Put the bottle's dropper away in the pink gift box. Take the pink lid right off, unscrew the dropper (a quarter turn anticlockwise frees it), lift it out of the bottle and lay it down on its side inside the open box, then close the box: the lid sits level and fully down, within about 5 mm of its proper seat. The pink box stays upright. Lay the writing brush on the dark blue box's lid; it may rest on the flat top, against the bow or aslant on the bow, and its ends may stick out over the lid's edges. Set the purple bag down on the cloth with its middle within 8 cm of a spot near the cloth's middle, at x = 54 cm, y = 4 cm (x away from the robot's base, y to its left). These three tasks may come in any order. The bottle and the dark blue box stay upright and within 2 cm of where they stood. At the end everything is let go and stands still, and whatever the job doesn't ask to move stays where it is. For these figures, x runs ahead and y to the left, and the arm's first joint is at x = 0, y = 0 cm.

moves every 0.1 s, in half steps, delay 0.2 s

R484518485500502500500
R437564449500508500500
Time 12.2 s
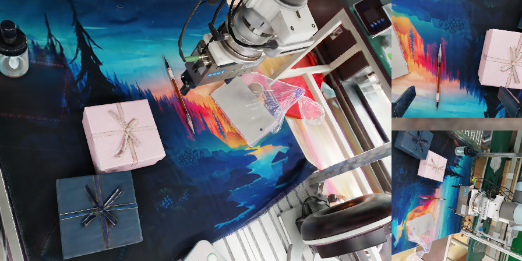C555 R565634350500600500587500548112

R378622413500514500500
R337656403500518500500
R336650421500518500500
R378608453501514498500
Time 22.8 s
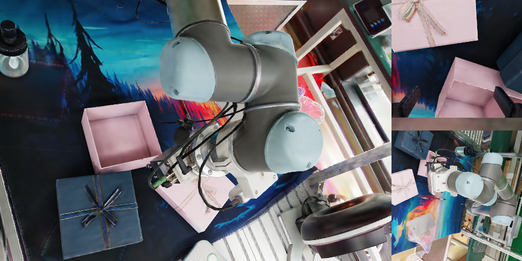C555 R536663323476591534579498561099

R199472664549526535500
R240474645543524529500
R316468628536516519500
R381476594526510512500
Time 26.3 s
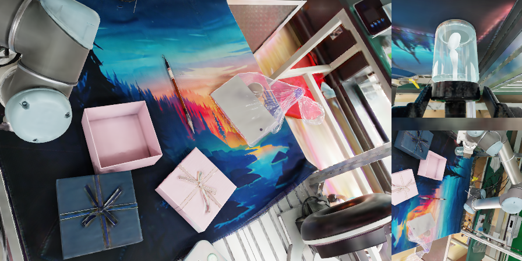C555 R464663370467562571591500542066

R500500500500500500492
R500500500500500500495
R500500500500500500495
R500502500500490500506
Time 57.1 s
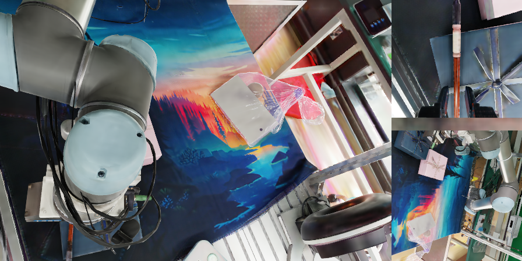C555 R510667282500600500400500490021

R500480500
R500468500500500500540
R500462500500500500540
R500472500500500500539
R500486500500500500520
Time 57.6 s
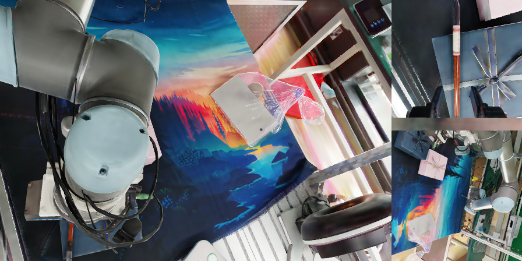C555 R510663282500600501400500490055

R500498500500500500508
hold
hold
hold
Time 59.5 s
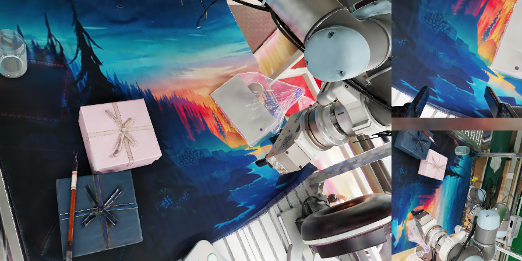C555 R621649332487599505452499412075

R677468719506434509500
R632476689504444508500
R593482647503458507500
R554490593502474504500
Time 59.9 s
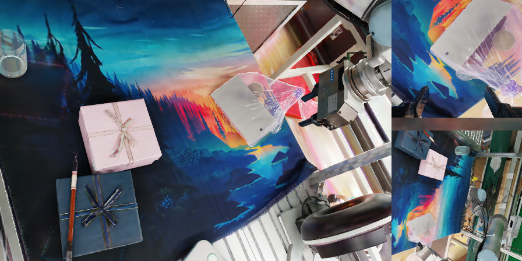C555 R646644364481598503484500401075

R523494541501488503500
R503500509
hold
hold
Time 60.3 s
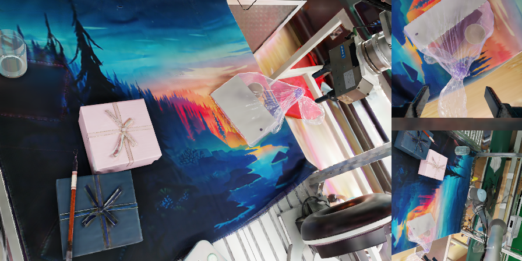C555 R653642376479598501495500400075

hold
R499514502
R494526501
R493532500
R494518501
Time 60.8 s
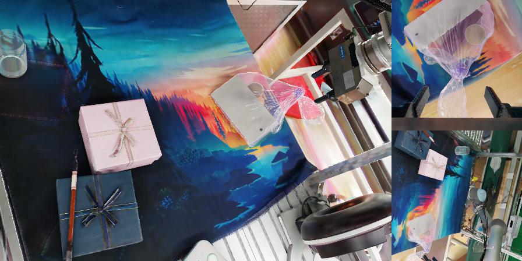C555 R652645376478598502496501400075

R494518498
R493522500
R491526499
R494520498
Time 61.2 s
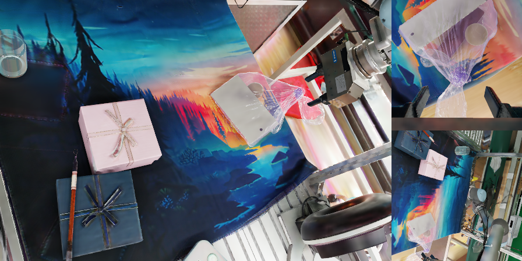C555 R652650376478598501496501400075

R494518498
R494520498
R493522500
R494518498
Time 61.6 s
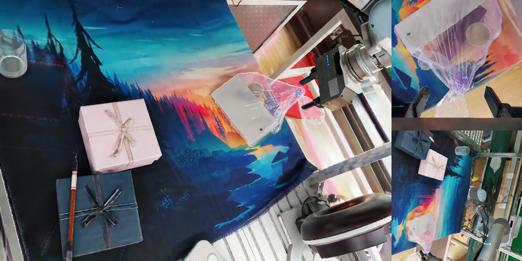C555 R650655376478598501496501400075

R496512499
R496510499
R496510499
R496508499
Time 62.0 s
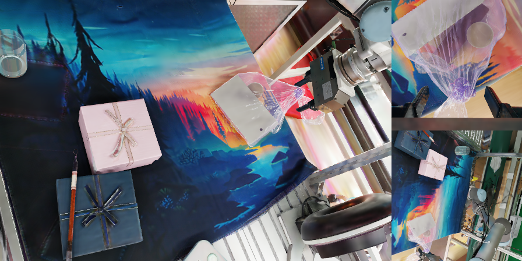C555 R650659376478598501496501400075

R497508498
R497508498
R498504499
R497500501
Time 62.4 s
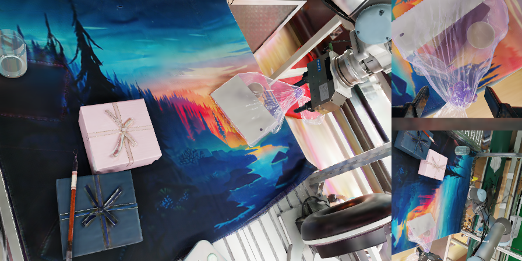C555 R649661376478598501496501400075

R498498499
R498498499498502499460
R498498499498502499460
R498496499498502499460
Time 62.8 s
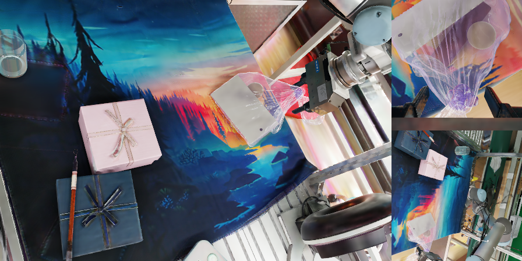C555 R649662376478598501496500400061

R500496500501500498460
R500496500500500500471
R500496500500500500473
R500498500498500499474
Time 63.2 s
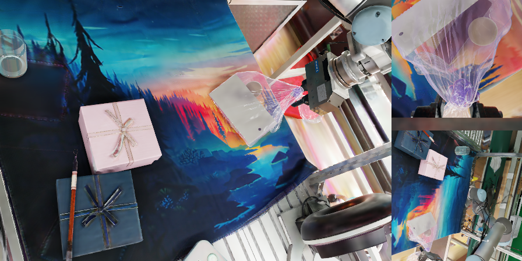C555 R649662376479598502495501400027

R502500501501500498474
hold
R500490500
R498484499
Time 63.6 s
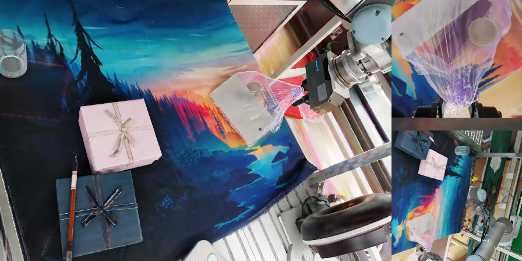C555 R649661376480598501495500400026

R498476499
R498476499
R498486499
R501494498
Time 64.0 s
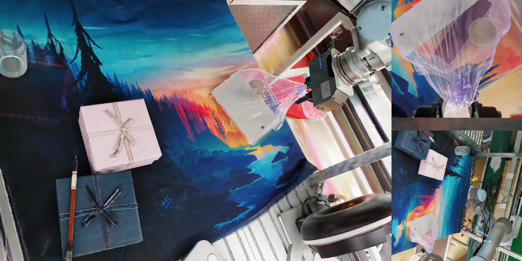C555 R649657376479598502495500400026

hold
hold
hold
hold
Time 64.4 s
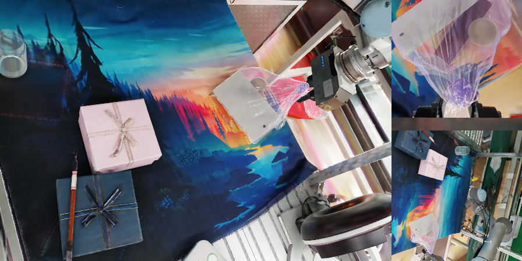C555 R649656376479598501495500400026

R475498484500502500490
R412490447500510500490
R328480409500518500490
R263474398498524499490
R241478417498526499490
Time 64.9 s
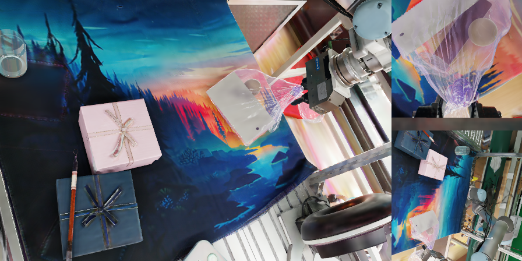C555 R635655368479598503489501401026

R270486450498524499490
R342494475500516500490
R429498492500506500490
R485498497
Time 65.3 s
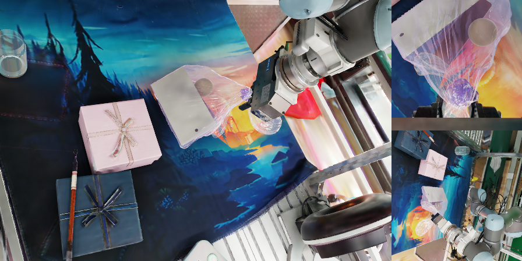C555 R593653356480598506475501403026

R500496500
hold
hold
hold
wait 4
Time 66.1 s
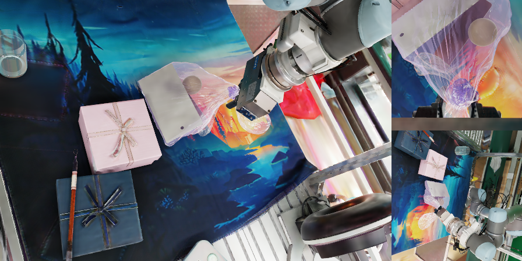C555 R591653356480598506475500403026

R500512500
R500524500
R500534500
R500524500
R500522500
R500520500
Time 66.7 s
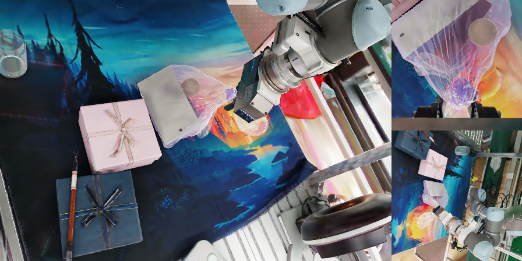C555 R591657356480598505475500403026

R500522500
R500518500
R502516501
R502512501
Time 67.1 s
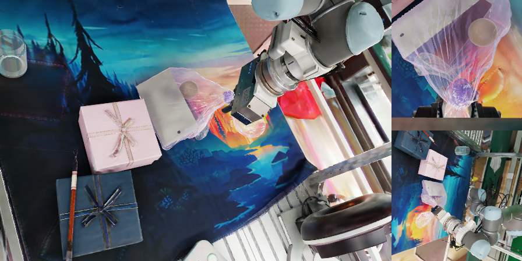C555 R591659356480598505475500403026

R500508500500500500540
R499506502500502500540
R499506502500502500540
R500502500500500500522
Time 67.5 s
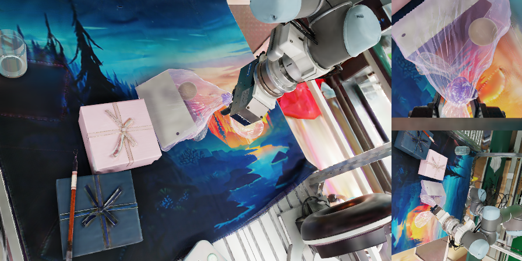C555 R591661356480598505475500403052

R500500500500500500508
hold
hold
hold
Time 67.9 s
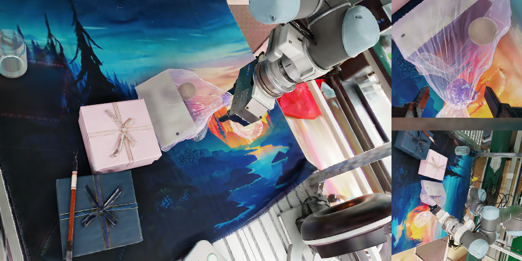C555 R591661356480598505474500403074

hold
R500490500
R500480500
R500452500
R500432500
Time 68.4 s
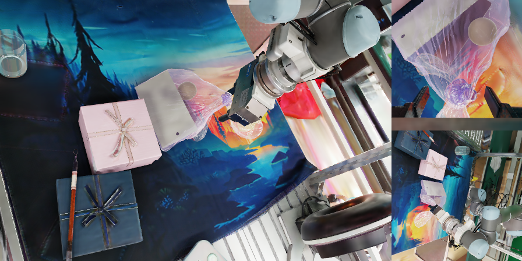C555 R591660356480598505474500403074

R500418500
R500418500
R500418500
R500418500
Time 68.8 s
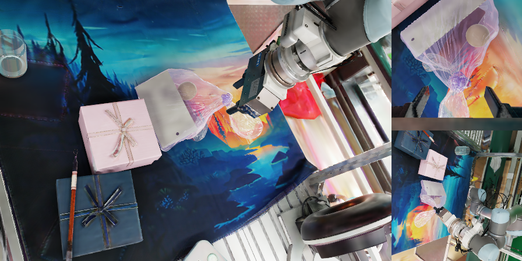C555 R591646356480598505474500403074

R500450500
R500482500
R500506500
R500506500
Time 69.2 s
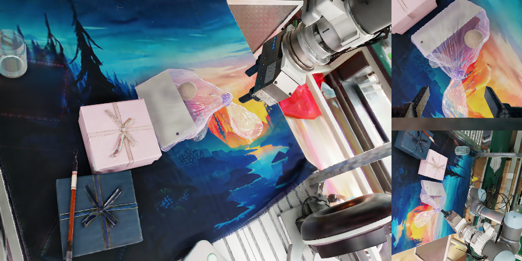C555 R591635356480598505474500403074

R501504498
R501504498
hold
hold
hold
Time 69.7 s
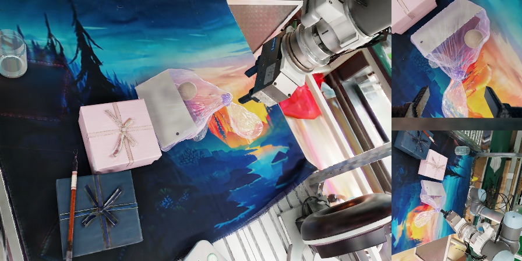C555 R591636356480598505474500403074

hold
hold
hold
hold
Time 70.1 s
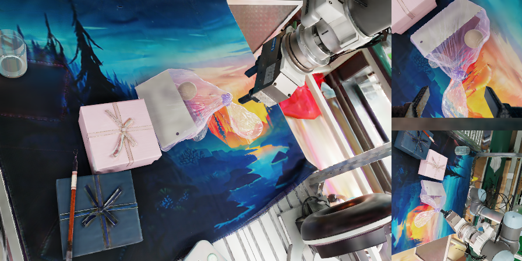C555 R591636356480598505474500403074

hold
hold
hold
hold
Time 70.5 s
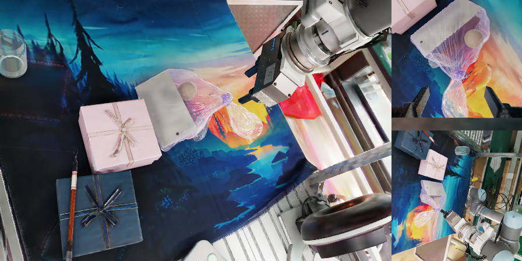C555 R591636356480598505474500403074

hold
hold
hold
hold
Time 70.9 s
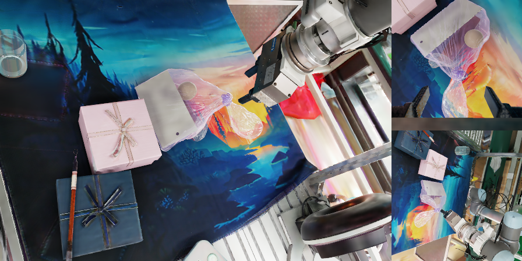C555 R591636356480598505474500403074

done
